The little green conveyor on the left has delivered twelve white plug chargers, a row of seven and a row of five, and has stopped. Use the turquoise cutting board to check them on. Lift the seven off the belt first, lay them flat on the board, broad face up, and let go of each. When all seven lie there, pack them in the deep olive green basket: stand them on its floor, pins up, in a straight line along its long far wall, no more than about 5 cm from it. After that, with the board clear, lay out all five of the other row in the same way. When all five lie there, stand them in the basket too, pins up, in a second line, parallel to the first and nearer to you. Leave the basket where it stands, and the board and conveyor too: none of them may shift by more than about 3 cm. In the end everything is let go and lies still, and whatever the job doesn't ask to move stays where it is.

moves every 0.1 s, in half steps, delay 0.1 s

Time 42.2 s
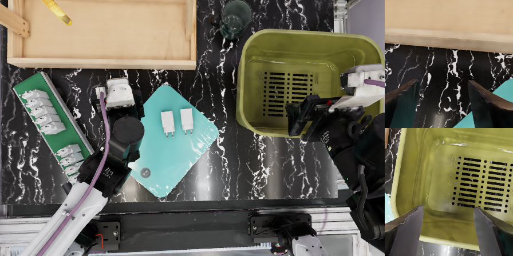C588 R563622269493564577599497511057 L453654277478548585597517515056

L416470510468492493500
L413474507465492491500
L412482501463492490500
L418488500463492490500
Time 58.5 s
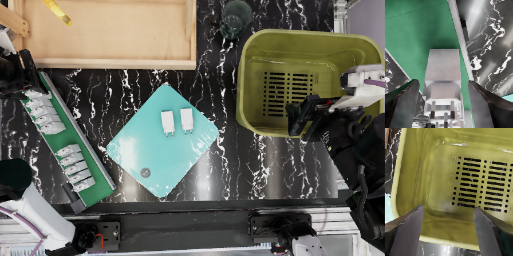C588 R563622269493564577599497511057 L393668276503600497596497528056

L499522496493498497500
L500518498
L500514498
L501506496
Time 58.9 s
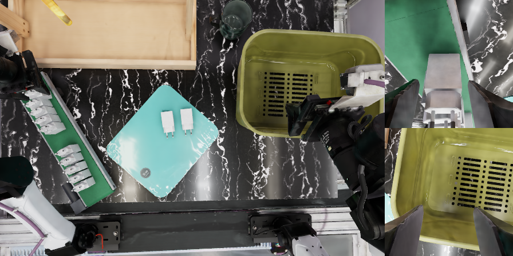C588 R563622269493564577599497511057 L393671276504600495596497528056

L501498496
L502494498
L502494498
L501494496
L500494498
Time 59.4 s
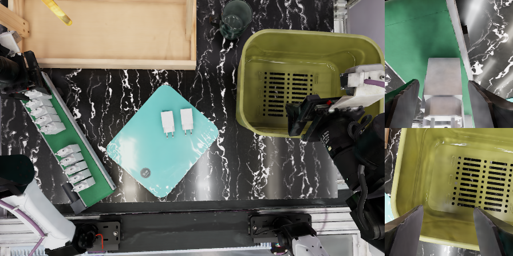C588 R563622269493564577599497511057 L393671276504600495596497528056

L500496498
L500496500
L500496500
L500496500
L500496500
L500496500
L500496500
L500496500
L500496500
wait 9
L500496500502500500471
L500496500502500500471
L500498500500500500479
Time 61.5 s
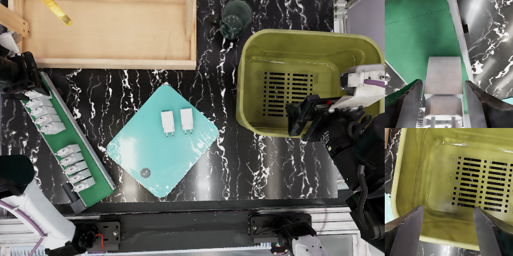C588 R563622269493564577599497511057 L393671275505600494596497529036

L498498502500500502492
L498500502500500502492
L499500504502500502492
L497470507509500502490
L498440509517500504490
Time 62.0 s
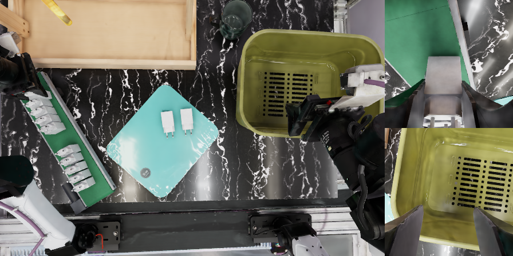C588 R563622269493564577599497511057 L393671275505600494596497529036

L511416522529502510490
L526402535538504516490
L550412548546508523490
L569432561549508526490
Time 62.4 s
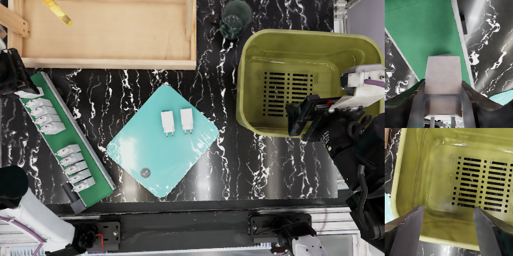C588 R563622269493564577599497511057 L394657276499600508596498529036

L588464567549512526490
L593480570551510528490
L565492561544504521490
L560494556547502520490
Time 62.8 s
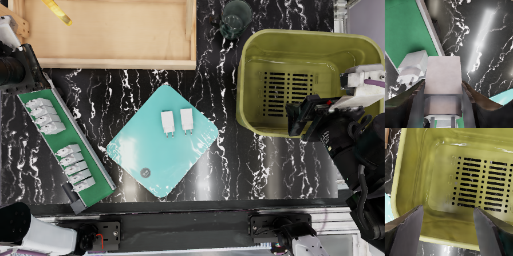C588 R563622269493564577599497511057 L410653279490596525598505520036

L563496556551500519490
L561502544547500518490
L575500543551502517490
L582498545555504517490
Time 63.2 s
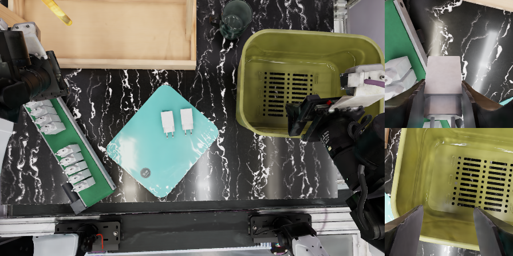C588 R563622269493564577599497511057 L419654279484590540598509519036

L576506537552502515490
L578508530554502513490
L578508528556500510490
L578508522557500508490
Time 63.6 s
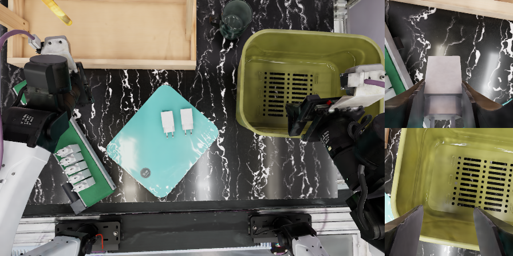C588 R563622269493564577599497511057 L431659277481581555598513516036

L582508519557500506490
L581506515559502506490
L580506511560500503490
L579504503560500501490
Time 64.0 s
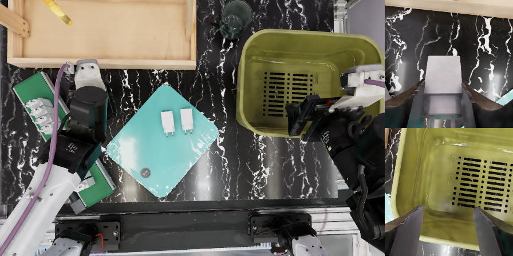C588 R563622269493564577599497511057 L443666273481570569598515512036

L580500501563500498490
L575494498561500497490
L576490491564502492490
L577486487563502488490
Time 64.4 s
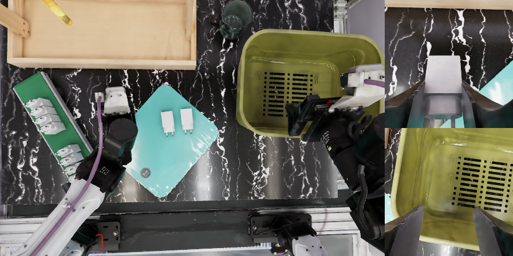C588 R563622269493564577599497511057 L454671267484554582598515510036

L567486487559500487490
L565494479555500488490
L561504470553500488490
L545506474543500491490
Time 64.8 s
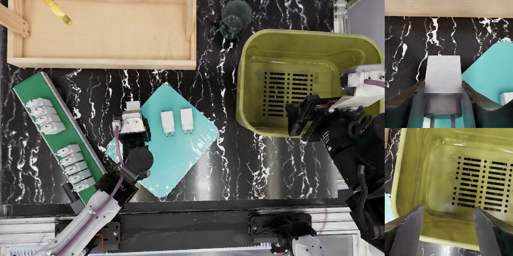C588 R563622269493564577599497511057 L464673262489536593599509508036

L538508475537500490490
L529502481534498488490
L525504482530496489490
L517518484521498493490
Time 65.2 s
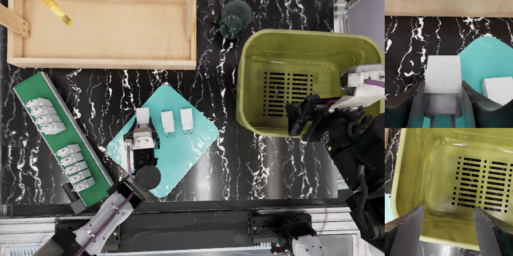C588 R563622269493564577599497511057 L470677258492524597600506507036

L508518490515498495490
L499518496511496494490
L497520495507496496490
L497524495506498499490
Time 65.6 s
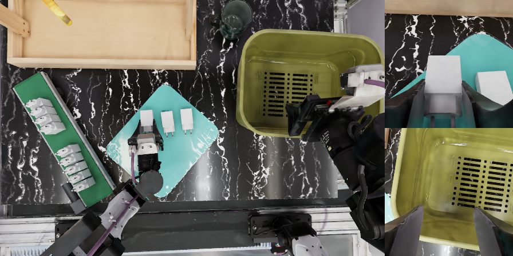C588 R563622269493564577599497511057 L471679258492520598600503507036

L499524494
L499528494
L499526494
L499522494
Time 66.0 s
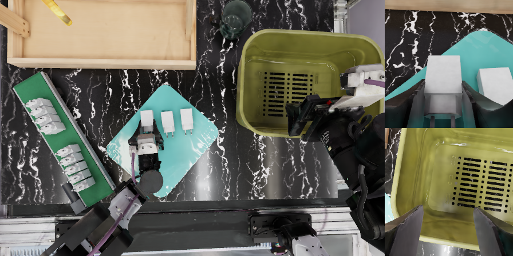C588 R563622269493564577599497511057 L471682258492519598600502508036

L499516494
L499510494
L499508494
L499510494
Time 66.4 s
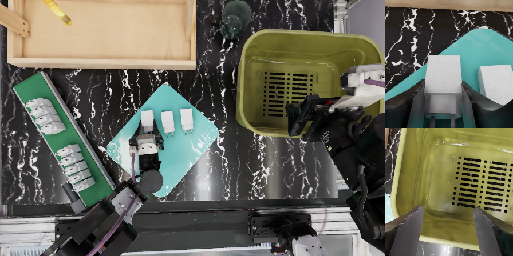C588 R563622269493564577599497511057 L471683258492519598600502508036

L499512494
L499512494
L499510494
L501502496
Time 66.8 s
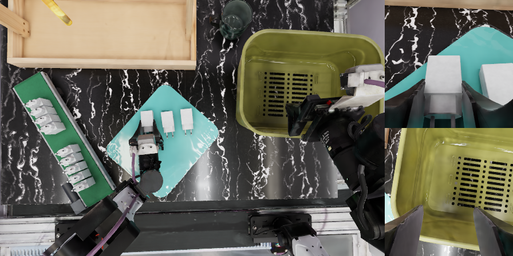C588 R563622269493564577599497511057 L470684257491519598600503508036

L503496497
hold
hold
L498504498
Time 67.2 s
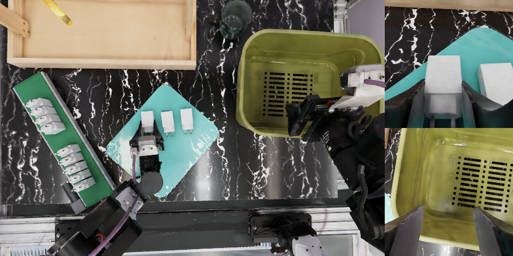C588 R563622269493564577599497511057 L471683257492517598600502508036

L498504498
L500504498
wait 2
L500508500
L500514500
L500514500498500500516
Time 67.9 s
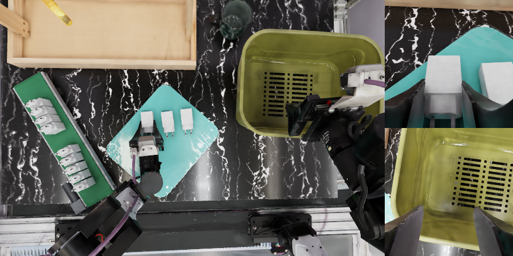C588 R563622269493564577599497511057 L470684257491518598600503508036

L502506502500500498516
L503496503502500498514
L505496503
L505496503
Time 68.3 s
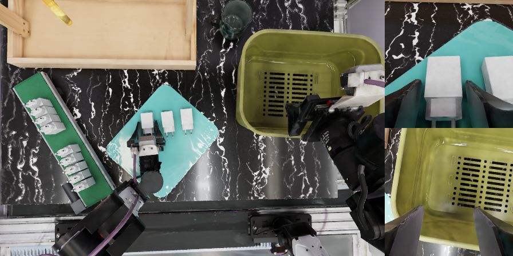C588 R563622269493564577599497511057 L470686257491518598600504508051

L505496503
L505496503
L502456502500500500500
L502414500498500500500
L486390509490498502500
L469386517482496502500
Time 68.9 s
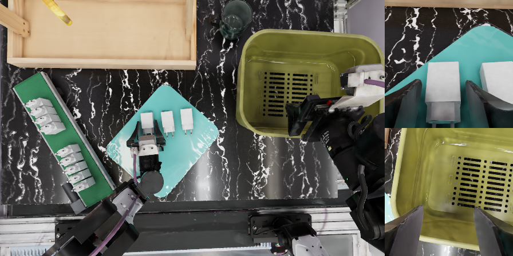C588 R563622269493564577599497511057 L471675258492517598600502508051

L440430524465494508500
L421472534449492511500
L412500530441492511506
L415508521436494506506
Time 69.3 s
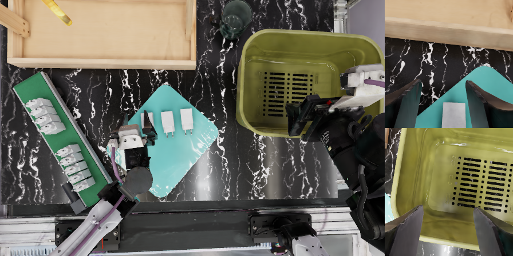C588 R563622269493564577599497511057 L462659264486526595599501515052

L430512509443498502500
L431508503444498498500
L429500501447498493500
L431490501451496492500
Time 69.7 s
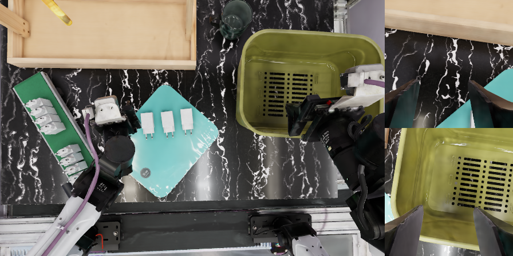C588 R563622269493564577599497511057 L451658269481548586598506518056

L425476502454494488500
L426472498454494486500
L427476494456496485500
L423484493454494486500
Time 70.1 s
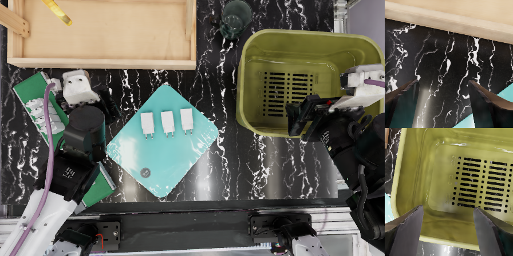C588 R563622269493564577599497511057 L439650274480561576597504523056

L423500486450496486500
L429508485448496487500
L424506480448496485500
L421502476449496483500
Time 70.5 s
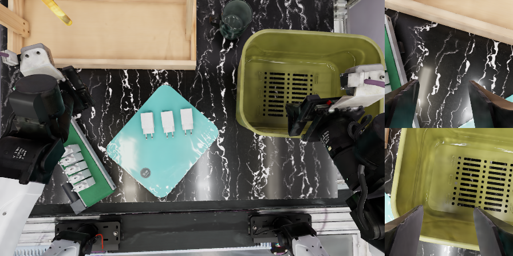C588 R563622269493564577599497511057 L427647276480575563596502529056

L429502475453498484500
L426508469451496482500
L426512463448496479500
L441512464454498479500
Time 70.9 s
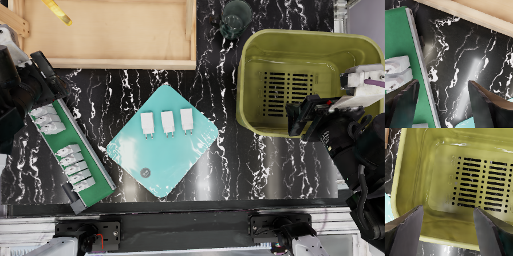C588 R563622269493564577599497511057 L414645278482586548594501533056

L437520457452496476500
L443524447452496476500
L455520455458498477500
L460526449460496478500
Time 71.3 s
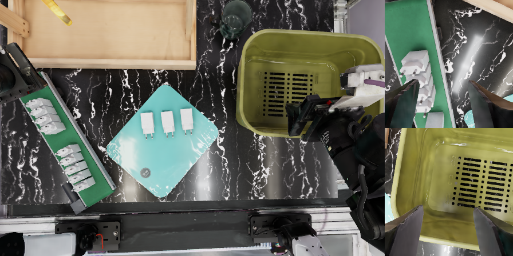C588 R563622269493564577599497511057 L402647277487594532592500539056

L472526447462496478500
L479520451467496479500
L480518457471496480500
L489512461476498483500
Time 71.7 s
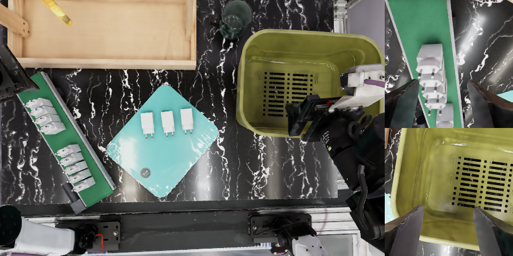C588 R563622269493564577599497511057 L397651274493598519591499542056

L494510462478498484500
L495508466482498485500
L495508466482498485500
L491510467482496485500
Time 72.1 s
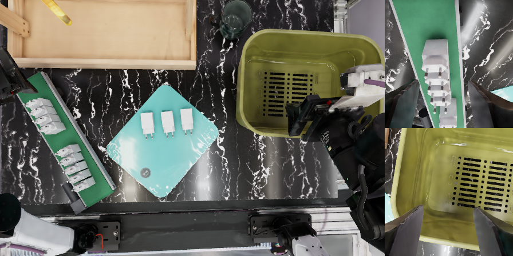C588 R563622269493564577599497511057 L396652273496599513590498543056

L489512470482496485500
L492510471485496487500
L496506472487498488500
L500500473490500490500
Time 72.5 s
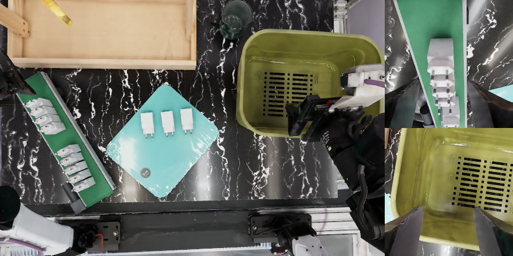C588 R563622269493564577599497511057 L394654271499600508589497545056

L503496477492500492500
L504496479492500492500
L502496479492500492500
L502496479492500492500
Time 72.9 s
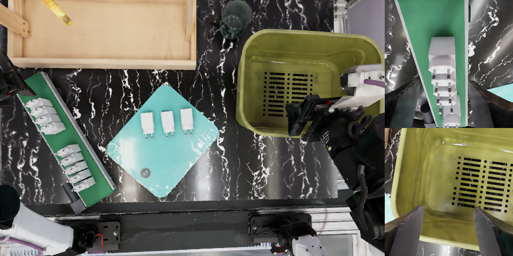C588 R563622269493564577599497511057 L394654271500600507590497544056

L502498481492498493500
L501502485495498495500
L502502491
hold
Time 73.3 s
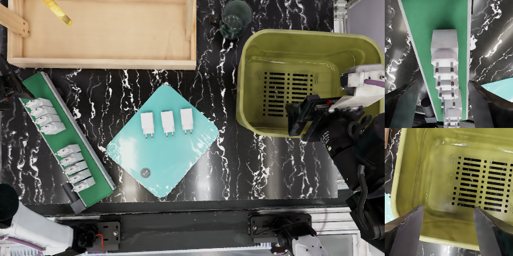C588 R563622269493564577599497511057 L394653269502600505589496545056

hold
hold
hold
L502530498493500497500
L503552495487500495500
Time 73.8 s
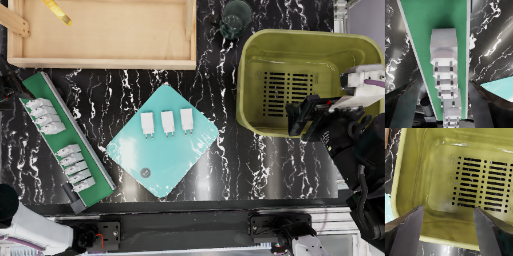C588 R563622269493564577599497511057 L394654269503600504589496545056

L503566497484502493500
L502564502487502495500
L501556504489502496500
L499542506493500497500
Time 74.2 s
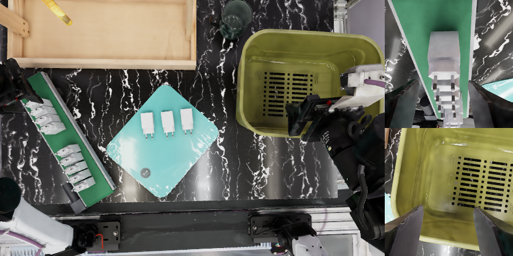C588 R563622269493564577599497511057 L395663267506600495589497545056

L498534509496500499500
L498530509
L498526509498500500500
L498524509498500500500
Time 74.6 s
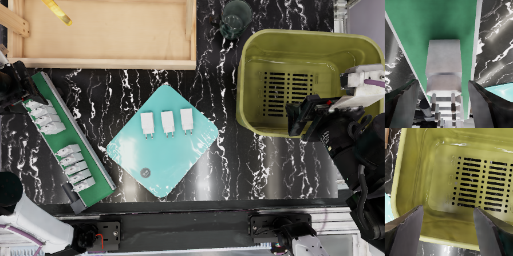C588 R563622269493564577599497511057 L394667267507599492589497545056

L499526506496500499500
L499528506
L497520507
L498510509
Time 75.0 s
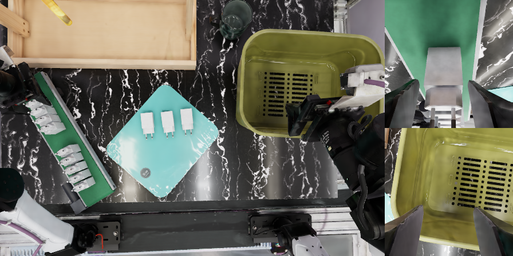C588 R563622269493564577599497511057 L395670267508599488589498545056

L498504509
L498504509
L497504507
L497504507
L499504506
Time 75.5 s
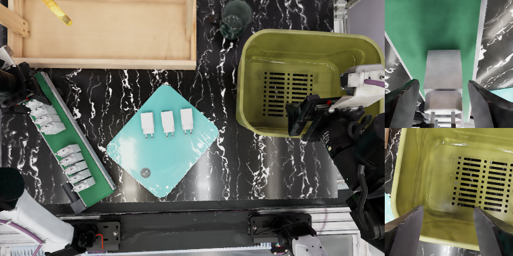C588 R563622269493564577599497511057 L394670267508599489589498545056

L499502504
hold
hold
hold
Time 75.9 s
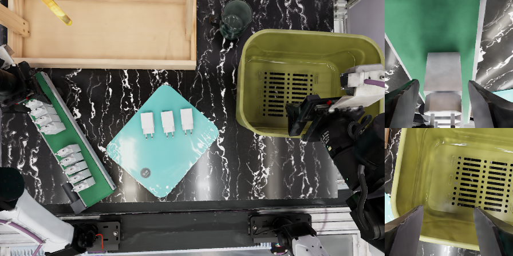C588 R563622269493564577599497511057 L394671268508599490589497545056

hold
hold
hold
L500498500500500500471
L500500502500500500471
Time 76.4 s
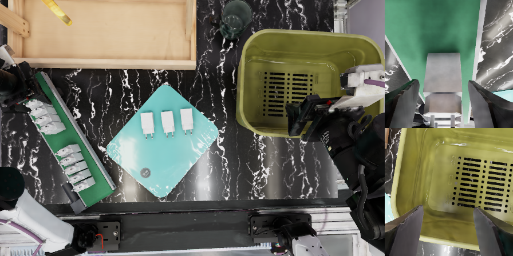C588 R563622269493564577599497511057 L394671268508599490589497545049

L500500502500500500479
L500498500500500500492
L500500500500500500492
L500498502500500500492
L499468504507500503490
L497438507516500507490
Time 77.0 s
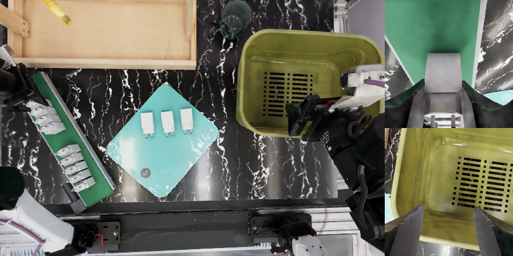C588 R563622269493564577599497511057 L394671268508599490589497545036

L520422526527502512490
L542408542539504518490
L566404549546506523490
L587412550549508526490
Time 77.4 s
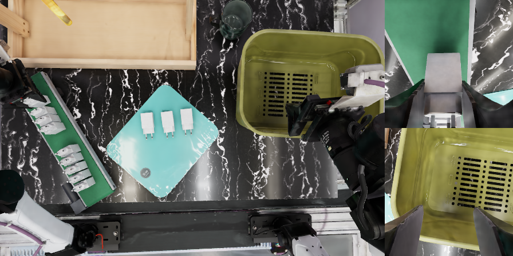C588 R563622269493564577599497511057 L397665272504600500590497543036

L586430548544506525490
L581452542542502525490
L574466537542498523490
L576472528544498523490
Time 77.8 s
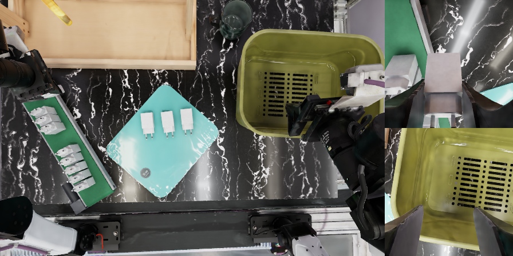C588 R563622269493564577599497511057 L413660275495599514593499536036

L553464527539496520490
L555458527545498519490
L559460524547496518490
L572470511547498518490
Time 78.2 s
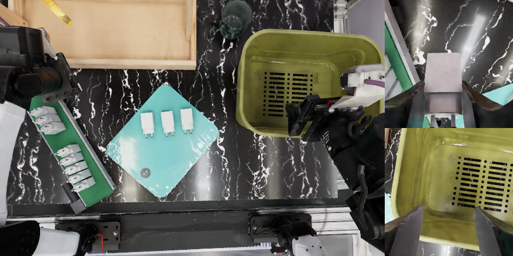C588 R563622269493564577599497511057 L424661276488596526594502533036

L560466513542498515490
L565464514546498514490
L562466511548496514490
L567472499551496515490
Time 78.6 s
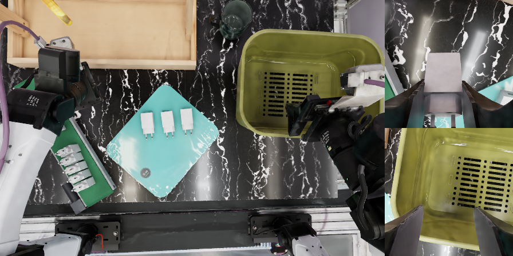C588 R563622269493564577599497511057 L435662274483591538595505530036

L558466504545496510490
L563462507549496510490
L559462506551494507490
L566470492553496509490
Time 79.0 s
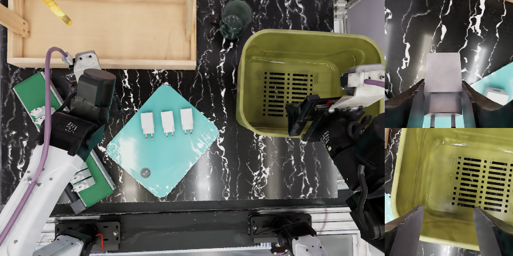C588 R563622269493564577599497511057 L446663270480584550596507527036

L556466494546496506490
L560462495548496504490
L556462496552496503490
L562468484554496504490
